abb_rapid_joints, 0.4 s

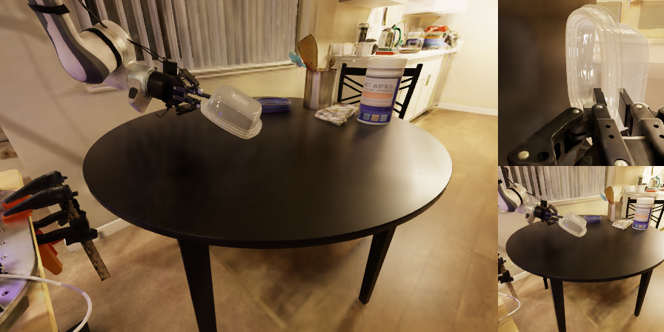R joints 18 31 10 -124 -89 101 -115, 573 31 118, 50 -83 -25, 13 -22 97, 17. Camera 198 -506 248, 62 62 -47, 70 -72 -2
MoveAbsJ [17.8,31.3,10.2,-123.8,-89.5,101.3,-114.6], vmax, fine, tool0;
g_MoveTo 17.3;

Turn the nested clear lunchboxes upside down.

MoveAbsJ [18.2,34.3,9.8,-122.2,-90.3,101.3,-113.2], vmax, fine, tool0;
g_MoveTo 0.0;
